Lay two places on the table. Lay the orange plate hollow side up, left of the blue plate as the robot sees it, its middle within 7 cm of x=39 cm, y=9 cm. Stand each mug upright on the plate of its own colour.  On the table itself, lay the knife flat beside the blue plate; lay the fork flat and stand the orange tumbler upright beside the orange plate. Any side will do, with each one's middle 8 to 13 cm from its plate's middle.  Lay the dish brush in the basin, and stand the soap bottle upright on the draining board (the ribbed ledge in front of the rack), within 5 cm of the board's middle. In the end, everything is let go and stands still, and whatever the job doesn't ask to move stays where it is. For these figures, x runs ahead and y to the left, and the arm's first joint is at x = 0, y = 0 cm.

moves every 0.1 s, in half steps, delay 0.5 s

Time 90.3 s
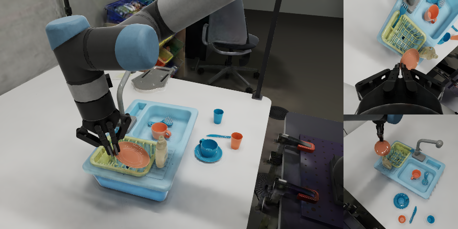C536 R468609358515599498594487532006

R504488482
R502490488
R500494494
hold
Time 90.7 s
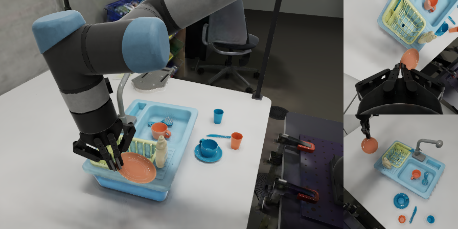C536 R473604344516599499593485535006

hold
R498502504
R498502504
R498502504
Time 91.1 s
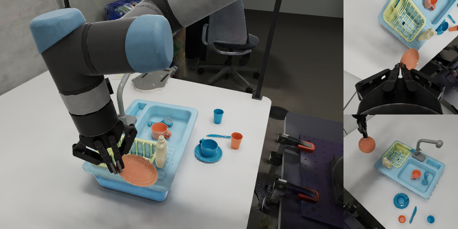C536 R474602341515599500592486536006

R498502504
R498502504
R498502504
R498502504
R498502504
R510510508502498498495
R540532521504494496495
R585564536508484492495
R637596553512476488495
R685616564514468484495
R719624567514462482495
R677594552510470486495
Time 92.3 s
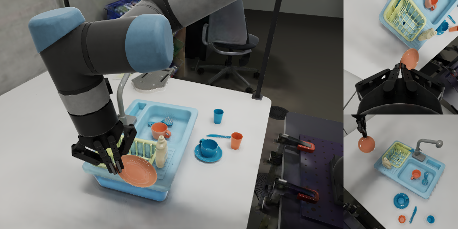C536 R474602340515599500592486537005

R681584546510470486495
R667570538508474486495
R641554529508478488495
R604536522506486492495
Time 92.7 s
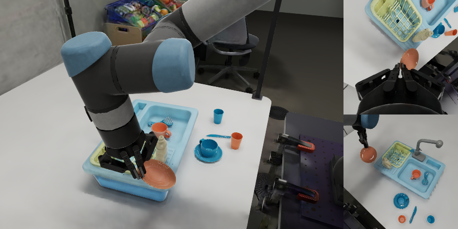C536 R487613345520598506587480544005

R566520514504492494495
R536510509
R520502506
R510500506
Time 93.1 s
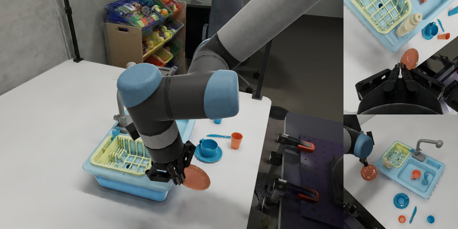C536 R509624351525596513579473555005

R506498506
R504498504
R502498502
hold
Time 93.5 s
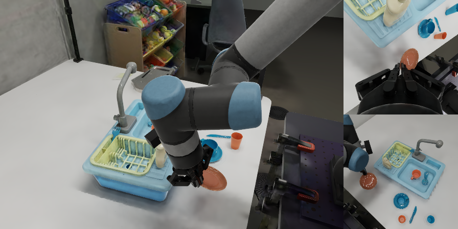C536 R519628353527595516575469558005

hold
hold
hold
R498512500502494498495
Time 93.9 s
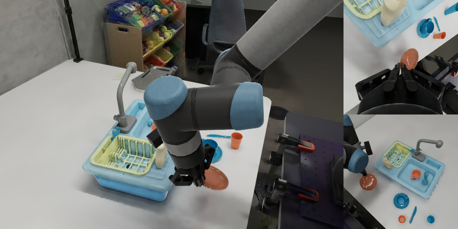C536 R520628353527595516575469558005

R498524500504488494495
R500536500506482492495
R500544498506478490495
R498544496506476490495
R498546494506476490495
R498548494508474488495
R498550492508474488495
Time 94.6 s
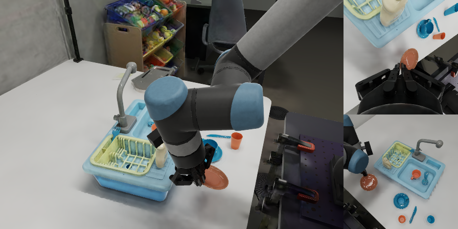C536 R520629354527595517575468558005

R498550492508472488495
R498548492508474488495
R498548492508474488495
R498548492508474488495
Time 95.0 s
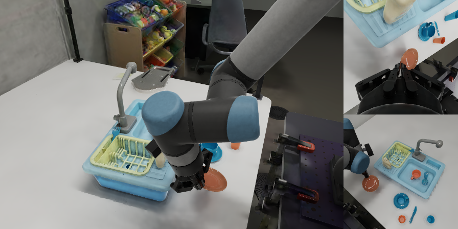C536 R520634355529593522568463563005

R498550492508474488495
R498552492508474488495
R498548492506474488495
R498548490506480492495
